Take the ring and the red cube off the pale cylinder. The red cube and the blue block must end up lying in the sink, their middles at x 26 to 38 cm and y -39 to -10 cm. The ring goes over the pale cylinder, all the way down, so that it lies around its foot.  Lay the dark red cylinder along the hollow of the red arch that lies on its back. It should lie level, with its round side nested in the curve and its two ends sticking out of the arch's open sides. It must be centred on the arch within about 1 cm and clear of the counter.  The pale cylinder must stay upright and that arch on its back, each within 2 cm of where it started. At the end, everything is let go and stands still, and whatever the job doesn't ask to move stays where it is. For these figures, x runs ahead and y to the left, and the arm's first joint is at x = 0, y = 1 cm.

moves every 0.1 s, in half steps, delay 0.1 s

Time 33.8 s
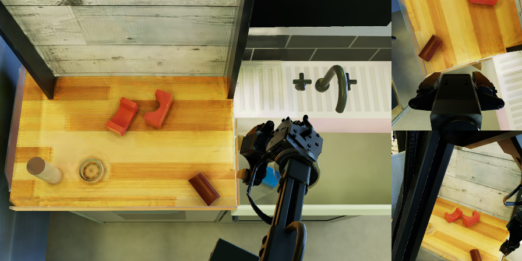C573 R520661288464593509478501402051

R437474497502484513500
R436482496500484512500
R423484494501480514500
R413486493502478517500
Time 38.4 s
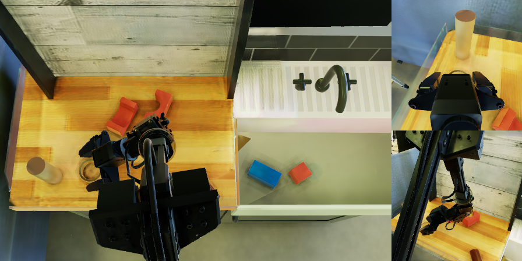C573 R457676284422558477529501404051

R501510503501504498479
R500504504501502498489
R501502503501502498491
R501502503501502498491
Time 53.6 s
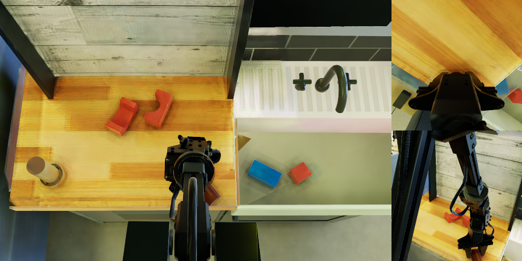C573 R502679283498600502424500435027

R498476508502500501490
R498452520
R498444520
R499444518
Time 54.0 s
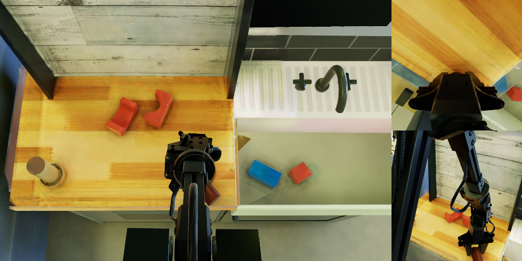C573 R502675283497600500424498435027

R499464513
R499482511
R500492504
R501492503
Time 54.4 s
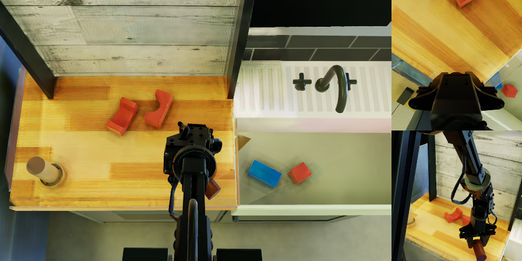C573 R502670285497600501424499435027

R500492504
R500494504
R501494503
hold
hold
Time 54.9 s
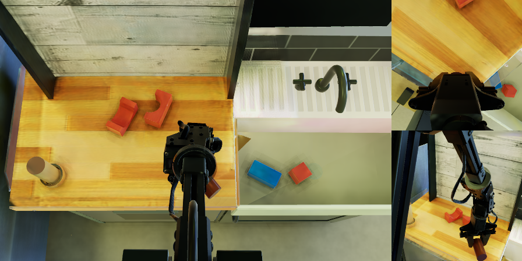C573 R502669285497600502424499435027

hold
hold
R483490509500494500490
R467480518500488500490
R448484533500482500490
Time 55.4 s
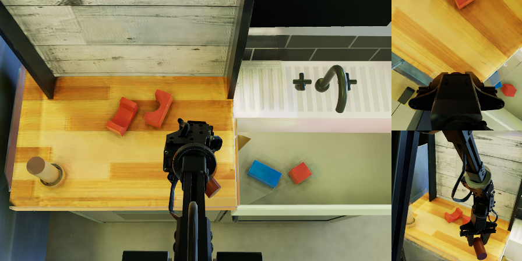C573 R502668287497600501424498435027

R434490541500480500490
R435498535500480500490
R434508528497478498490
R431508533497476498490
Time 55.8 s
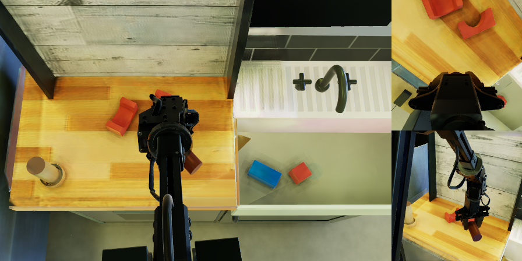C573 R491664295496600502431499428027

R433506534498476499490
R431510533498476499490
R429514534498476499490
R434516532498478499490
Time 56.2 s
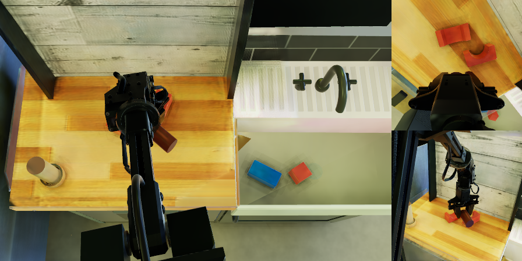C573 R480664304496600503440500420027

R433522529497476498490
R432524531497476498490
R439526528497478498490
R456522512497484498490
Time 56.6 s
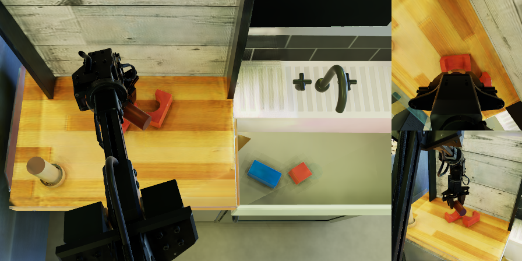C573 R468665312495600502450500413027

R470532504497488496490
R479538504499490497490
R482538504498492499490
R483534502498492499490
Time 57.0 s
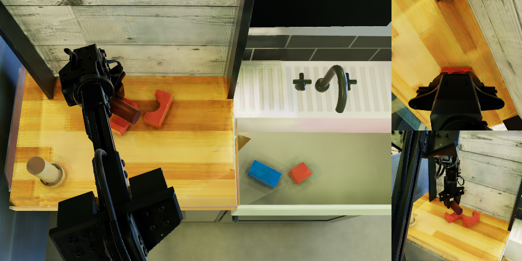C573 R465670313496600501454499411027

R486526501500492500490
R489522496500494500490
R491522495
R492522493
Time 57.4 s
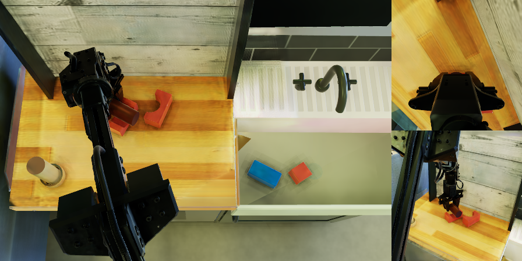C573 R464673314496600501455499411027

R493524492498496499490
R493526492
R494522494498496499514
R495520493497496498510
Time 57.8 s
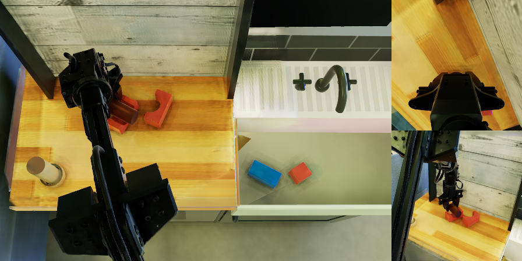C573 R464673314496600503455500410028

R495518493497496498506
R498520492
R495512493
R497510494
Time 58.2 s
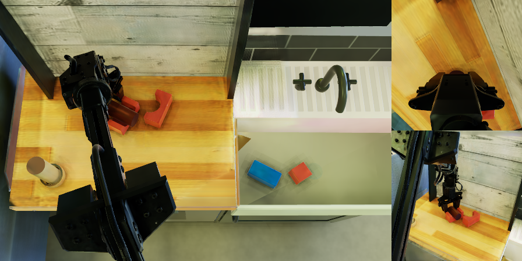C573 R464675314496600501456499410036

R496506495
R497504498
hold
hold
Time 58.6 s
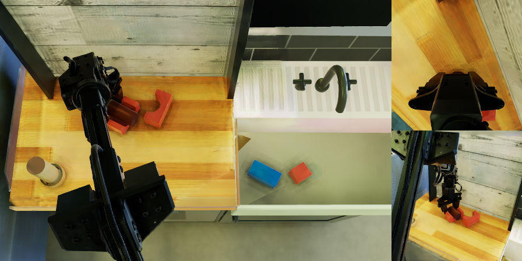C573 R463676313497600500457499410036

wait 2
R492478507502500501500
R486452513503502502500
R488428509
R489408508
R493396508
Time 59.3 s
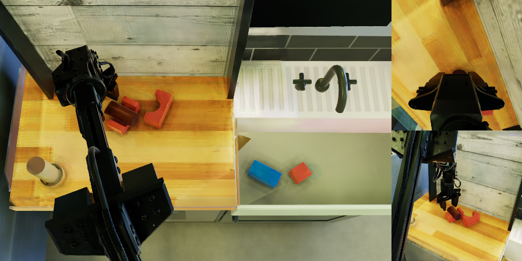C573 R462667313497600499458498409036

R496398507
R500420504
R498442503
R500468500
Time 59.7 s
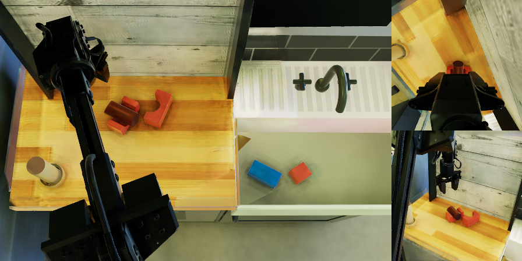C573 R461653314496600500458499409036

R499484502
R500490500
R500490500
R500492500
R501492498
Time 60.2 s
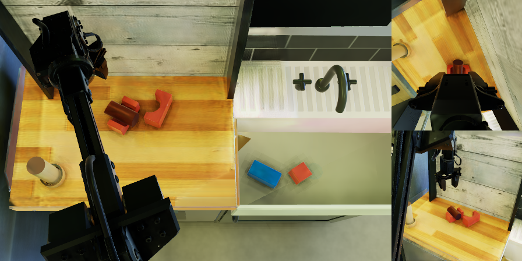C573 R461652314496600501458499409036

R502492501
R500494500
hold
hold
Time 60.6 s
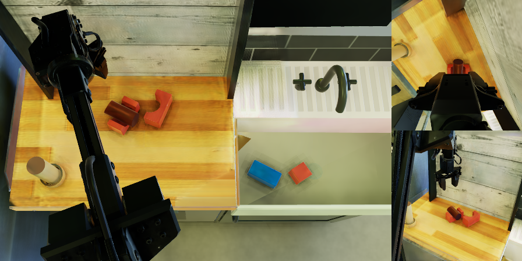C573 R461651314496600501457499410036

hold
hold
hold
hold
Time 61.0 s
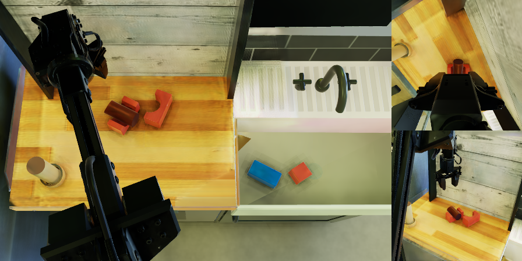C573 R461651314496600501457499410036

hold
hold
hold
hold
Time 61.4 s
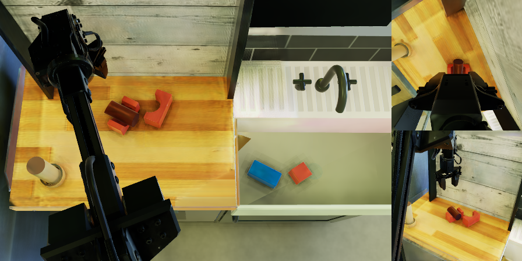C573 R461650314496600501457499410036

hold
hold
hold
hold
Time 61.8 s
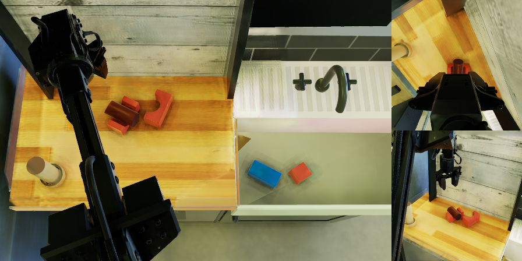C573 R461650314496600501457499410036

done
